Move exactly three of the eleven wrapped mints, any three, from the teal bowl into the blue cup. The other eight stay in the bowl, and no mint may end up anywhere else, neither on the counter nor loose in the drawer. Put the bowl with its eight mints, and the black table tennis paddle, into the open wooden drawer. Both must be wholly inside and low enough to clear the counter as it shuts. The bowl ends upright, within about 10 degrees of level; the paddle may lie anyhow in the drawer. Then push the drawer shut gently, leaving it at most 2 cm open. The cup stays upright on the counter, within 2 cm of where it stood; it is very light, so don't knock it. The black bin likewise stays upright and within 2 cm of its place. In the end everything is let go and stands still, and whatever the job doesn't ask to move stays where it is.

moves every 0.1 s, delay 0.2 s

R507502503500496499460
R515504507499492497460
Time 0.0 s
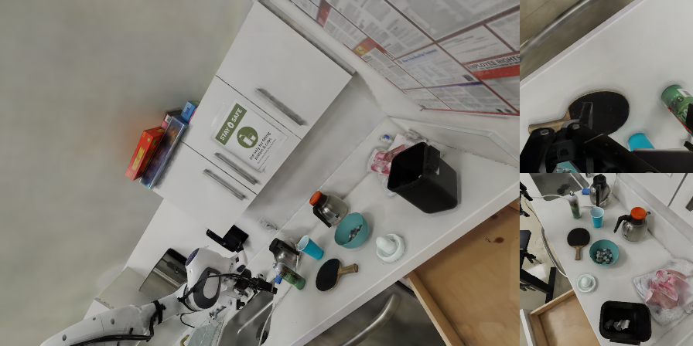C504 R395591442500596528435479573087e345488324

R528506513499486495460
R539508519499481493460
R534506518499485495460
R538508521498484494470
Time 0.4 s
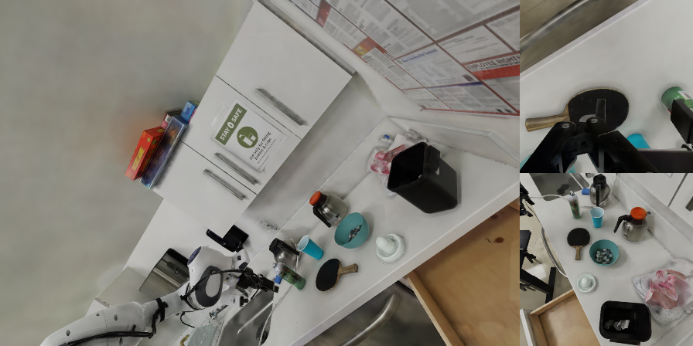C504 R398592442501596528429481567059e347487326

R541509523498481493480
R536507520498484494490
R540508521498483494500
R543509522498480493500
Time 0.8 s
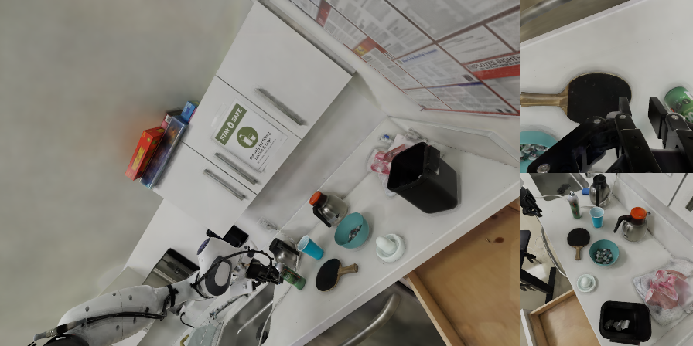C504 R407595446501596527417486555024e353484334

R537506519498483494500
R540508521498482494500
R543509522498480493500
R537507519498484494500
